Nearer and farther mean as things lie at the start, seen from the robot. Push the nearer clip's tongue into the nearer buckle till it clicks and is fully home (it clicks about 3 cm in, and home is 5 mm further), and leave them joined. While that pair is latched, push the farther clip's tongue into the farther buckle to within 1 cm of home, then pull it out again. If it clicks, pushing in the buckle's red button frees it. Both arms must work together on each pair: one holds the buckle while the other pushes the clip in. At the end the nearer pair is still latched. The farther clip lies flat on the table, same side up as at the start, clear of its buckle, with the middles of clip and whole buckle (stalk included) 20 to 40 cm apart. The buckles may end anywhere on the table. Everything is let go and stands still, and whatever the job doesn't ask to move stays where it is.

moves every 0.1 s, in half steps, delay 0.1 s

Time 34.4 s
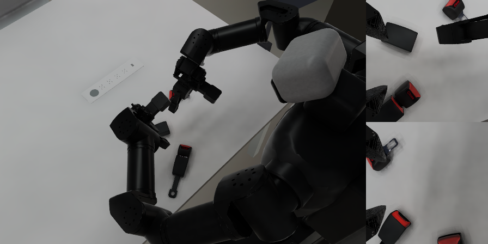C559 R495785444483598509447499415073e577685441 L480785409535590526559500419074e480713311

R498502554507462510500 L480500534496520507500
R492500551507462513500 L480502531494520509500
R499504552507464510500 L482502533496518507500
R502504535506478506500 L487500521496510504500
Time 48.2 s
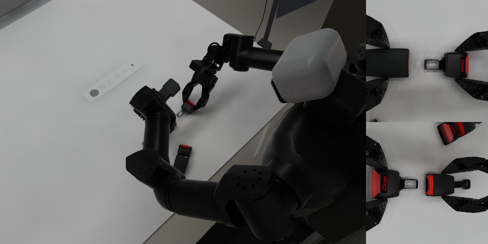C559 R504800449456579457430500571051e600716434 L482800428521595523570501429049e487711336

R479500482 L508510494
R484500485 L508510494
R483498483 L508510494
R484498485 L508510494
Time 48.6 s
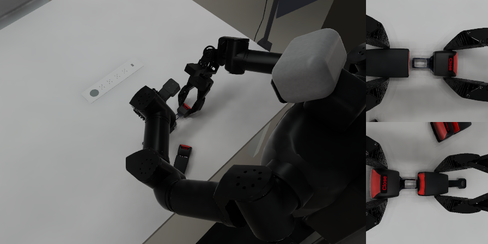C559 R500800446456579457430500572051e597716433 L482800428521595523570501429049e487711336

R486498486 L508510494
R486498486 L508510494
R487498487 L508510494
R490498490 L508510494
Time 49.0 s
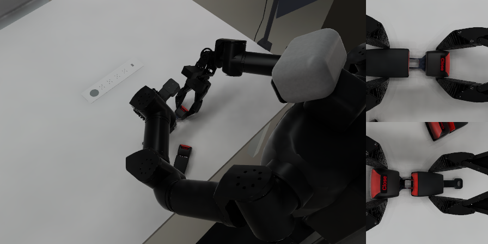C559 R498801443456579457430500572051e596717432 L482800428521595523570501429049e487711336

R493498493 L508510494
R491498492 L508510494
R493500493 L508510494
R494500492 L508510494
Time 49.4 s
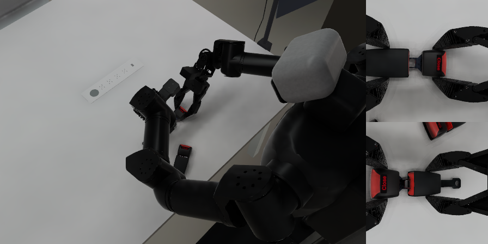C559 R496800442456579457430500572051e595717431 L482800428521595523570501429049e487711336

R491498489 L508510494
R491498489 L508510494
R491498489 L508510494
R494498492e497494506 L508510494
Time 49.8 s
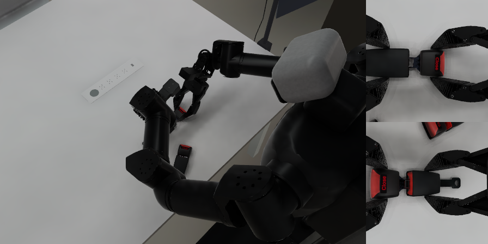C559 R496801442456579458430500572051e594717431 L482800428521595523570501429049e487711336

R496498493e497494506 L508510494
R499498496 L508510494
R499498496 L508510494
R499498496 L508510494
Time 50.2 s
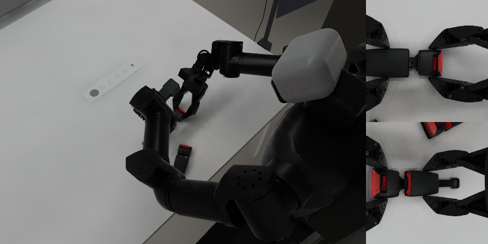C559 R495800441456579458430499571051e594716431 L482800428521595523570501429049e487711336

L508510494
L508510494
L508510494
R506498503 L508510494
R510498510 L508510494
R519500518 L508510494
R526502525 L507510493
R533502535 L506510491
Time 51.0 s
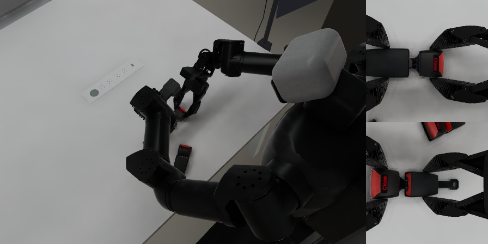C559 R497800442456579457429499571051e596716432 L483800429522595523570501428049e488711336

R534504537 L506510491
R543492536 L506510491
R551482536 L506510491
R561482538 L506506491
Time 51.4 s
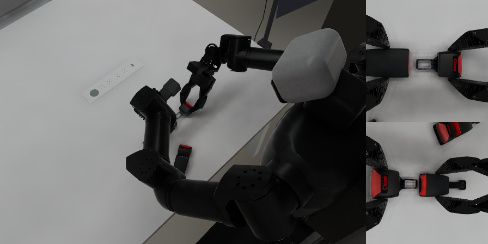C559 R504799449456579457429499571051e601715435 L483800429522595523570501428049e487711336

R567488535 L506500491
R560496528 L506498491
R555500524 L507500496
R551504519 L507500499
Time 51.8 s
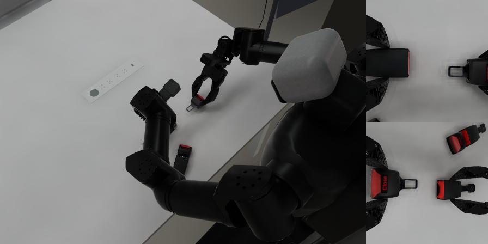C559 R515796455456579457430499571051e612715438 L482800428521595522570501429049e487711335

R550506521 L508500500
R540506517 L508500500
R523502511 L508500500
R517508508 L506500500
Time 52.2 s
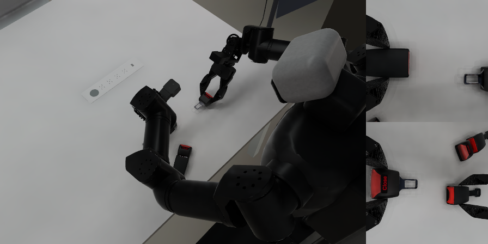C559 R524797457456579457430499571051e617714439 L483800427521595522570501429049e487710335

R517510508
R521514510
R518512510
R513510510 Le494490503
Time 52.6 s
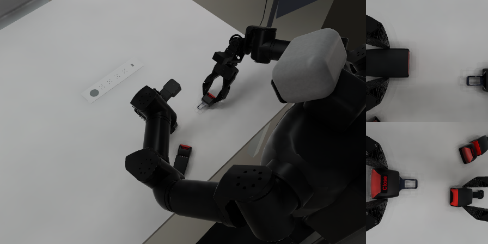C559 R526798458456579457429499571051e619714439 L483800427522595522570500428049e487710336

R511508508 Le494490503
R511508508
R511508508
R511508508
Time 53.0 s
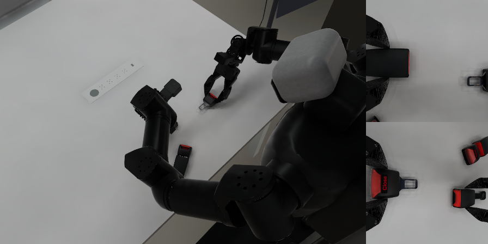C559 R528800459456579457429499571051e619714439 L484800428522595522570500428049e486709336

R509506508
R506502506
R503502506
R503502506
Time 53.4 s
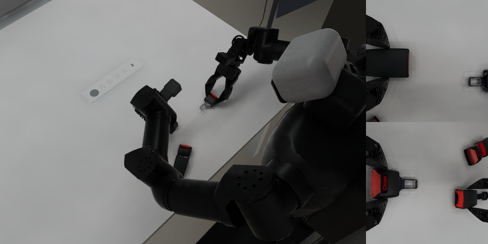C559 R529800459456579457429500571051e619714439 L484800427522595522570500428049e486709336

R503502506
R501500504
hold
hold
R501500501500500500524 L500500500500500500527
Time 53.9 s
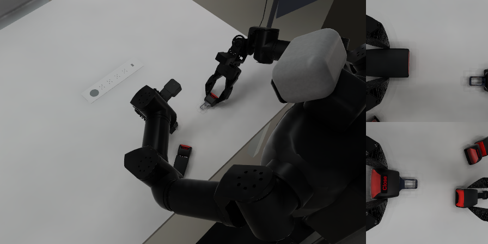C559 R529800459456579457430500571051e619714439 L484800427522595522570500428049e486709336

R501500501500500500524 L500500500500500500527
R501500501500500500521 L500500500500500500524
R501502501500500500510 L500498503500500500511
hold
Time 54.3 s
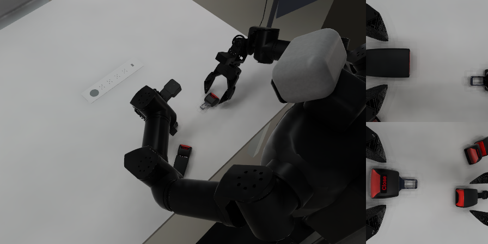C559 R529800460456579457430499571072e619714439 L483800427522595521570500428073e486709336

hold
L503498503
hold
R507476507 L497474497
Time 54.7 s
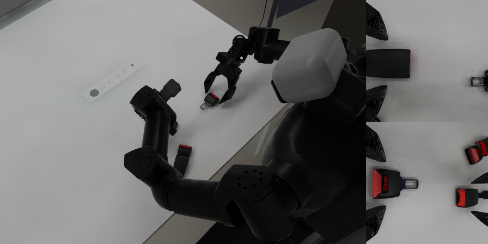C559 R529800460456579457430500571073e620714439 L483800427522595521570500428074e486709336

R516454515 L493450493
R523434525 L486426492
R526428525 L484418490
R524432524 L486422492
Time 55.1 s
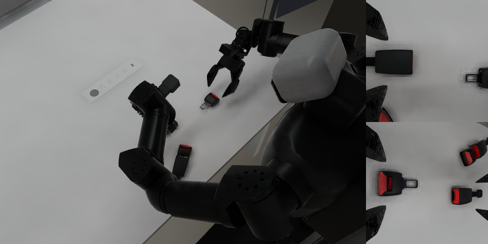C559 R533791463456579457430500571073e625711441 L482790425522595521570500428074e482706333

R521440521 L487430493
R511466511 L491460494
R503488503 L496486499
hold
